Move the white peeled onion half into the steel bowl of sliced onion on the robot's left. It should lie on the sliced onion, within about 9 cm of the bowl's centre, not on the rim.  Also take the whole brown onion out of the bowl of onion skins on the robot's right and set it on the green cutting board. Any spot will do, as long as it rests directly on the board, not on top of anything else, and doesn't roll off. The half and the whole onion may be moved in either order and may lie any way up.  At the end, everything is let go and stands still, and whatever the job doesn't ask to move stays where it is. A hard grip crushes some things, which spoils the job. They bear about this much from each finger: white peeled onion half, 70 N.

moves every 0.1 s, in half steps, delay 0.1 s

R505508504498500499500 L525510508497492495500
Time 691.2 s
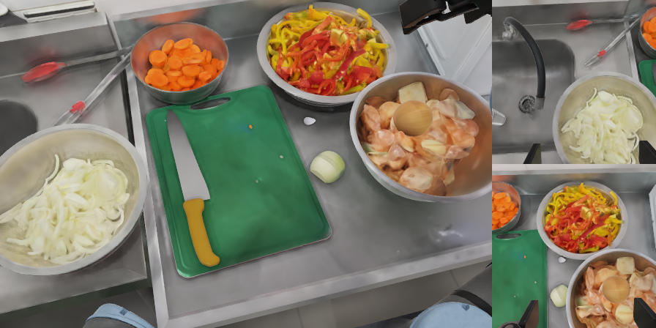C560 R563601363488587548598501522088 L398605326491589545598500521087

R508514507496500499500 L548518515496484493500
R515526511492500498500 L592536526492470485500
R520534517489500497500 L629548537488460478500
R527546521487500496500 L661562547485448473500
R530552524482500497500 L683570551482442469500
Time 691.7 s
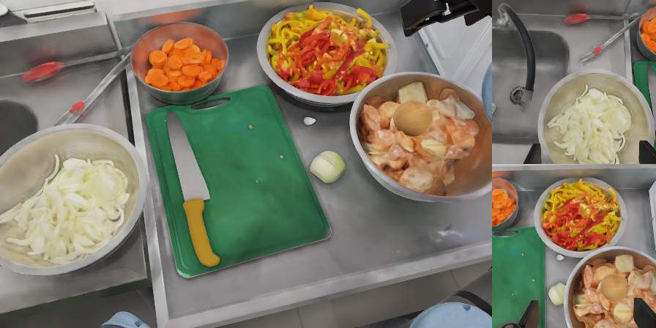C560 R564603364489588545598501522088 L408609328492591541595495531087

R536562528480500496500 L696574555481438467500
R539568529478500496500 L704576558481434467500
R541574529478500496500 L708578557479434466500
R543576532476500495500 L712578558479432466500
R543580532476500495500 L712576558479434466500
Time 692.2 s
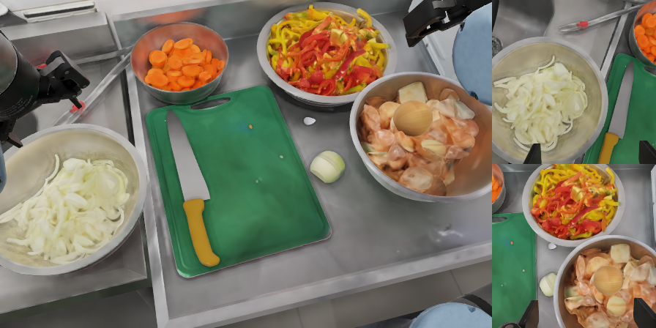C560 R570612368491593536598501522088 L436620337497595530578484560087

R543582532475500494500 L712578558479432466500
R541582529475500494500 L712578558481434467500
R541584529475500494500 L714578559481432465500
R540584527475500494500 L714578559481434465500
R538586526476500495500 L714578559479432464500
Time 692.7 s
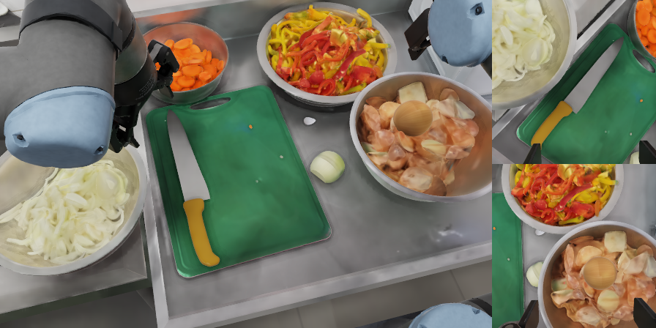C560 R576625373494597524598501522088 L468631346506598520549480585087

R534586525476500495500 L712582558479434464500
R532588524477500493500 L710586560479434464500
R531586522477500493500 L706596558479434464500
R529586521477500493500 L702606557479434464500
R526582518477500493500 L691622554479432464500
